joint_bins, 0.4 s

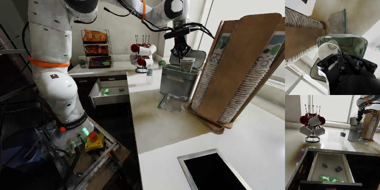R joints -4 20 -26 -83 -3 109 -24, 605 -337 263, 2 -23 -97, 6 97 -23, 7. Camera -71 -508 412, 68 49 -55, 59 -81 1

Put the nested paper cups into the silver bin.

128 135 130 100 129 162 131 19
